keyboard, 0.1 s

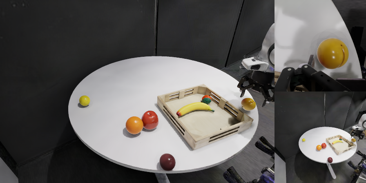R 511 478 599, 0 100 -1, 59 -1 -81, 88. Camera 531, -2 56 83, 100 3 0

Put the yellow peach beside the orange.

> f3
